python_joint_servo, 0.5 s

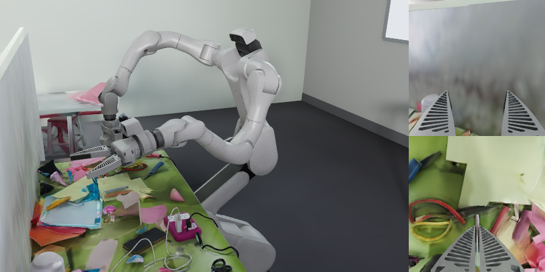R joints 43 -28 -154 -87 52 -16 41, 384 -247 22, 0 0 -100, 99 15 0, 5. L joints 55 2 -14 -116 -3 48 -1, 609 391 329, 98 19 -11, 20 -98 8, 119. Base. Camera 741 1530 821, -40 -85 -34, -91 42 0
right.servo_j([0.756, -0.484, -2.685, -1.514, 0.906, -0.274, 0.720])
right.gripper.move(0.005)
left.servo_j([0.963, 0.030, -0.250, -2.032, -0.058, 0.831, -0.010])
left.gripper.move(0.119)
base.move(0.000, 0.000, 0.000)

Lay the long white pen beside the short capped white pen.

right.servo_j([0.883, -0.477, -2.689, -1.566, 0.819, -0.168, 0.820])
right.gripper.move(0.000)
